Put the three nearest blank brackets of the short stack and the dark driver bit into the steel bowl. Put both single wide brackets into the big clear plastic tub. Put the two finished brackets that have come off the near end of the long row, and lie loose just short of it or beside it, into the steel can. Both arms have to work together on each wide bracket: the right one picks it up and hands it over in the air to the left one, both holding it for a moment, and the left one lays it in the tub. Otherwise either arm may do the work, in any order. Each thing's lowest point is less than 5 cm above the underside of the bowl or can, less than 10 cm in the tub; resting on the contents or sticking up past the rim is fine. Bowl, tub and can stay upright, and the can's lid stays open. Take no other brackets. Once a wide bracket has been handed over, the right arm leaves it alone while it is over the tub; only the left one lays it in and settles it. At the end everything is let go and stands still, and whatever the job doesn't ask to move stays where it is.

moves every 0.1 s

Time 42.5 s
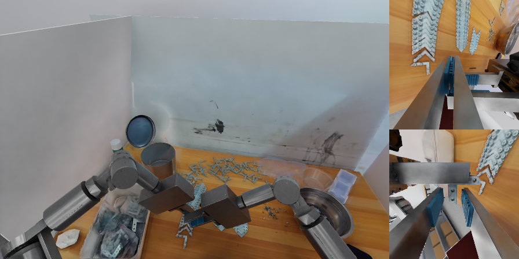C536 R497646324418558499558582500028e586623270 L500649332557582501582443500001e414609289 E500536

R505497500500500500536 L497497500
R510493500500500500536 L494493500
R512493500500500500513 L493492500
R511493501 L493492500e491494505
R506496501 L496496500e492495504
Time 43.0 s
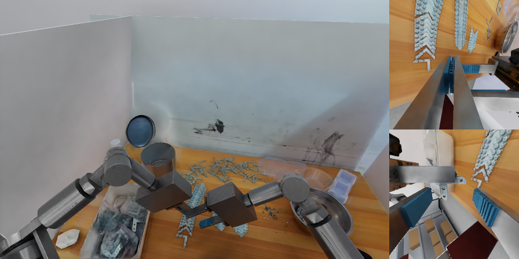C536 R501643324418558499558582500064e588623271 L498646331558582500582442500001e412608290 E500536

R502499500e507499502 L498499501
Re506499501
hold
hold
hold
L495500500500500501500e500500500
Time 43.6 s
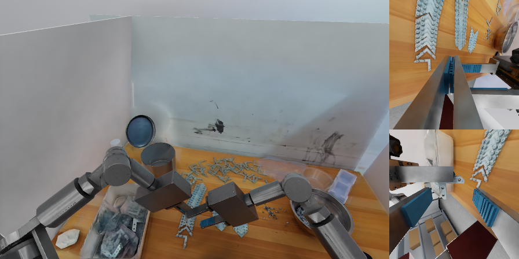C536 R502643324418558499558582500064e590623271 L498645331557582500582443499001e411607290 E500536

L482499501501501504499e497499500
L464498502501503508499e494499501
L450497502501504511499e492498501
L440495501502504513499e490498501
L435493499501504514499e489499500
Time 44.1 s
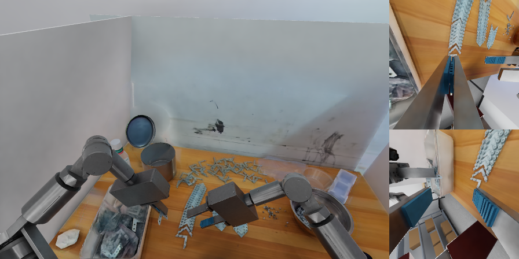C536 R502643324418558499558582500064e590623271 L474644330541591498591459492001e408607291 E500536

L436492497500504513499e490498500
L443492495500503511499e490499499
L454493494500502509499e492499499
L472495496500501506499e496499500
L490498499e499499500
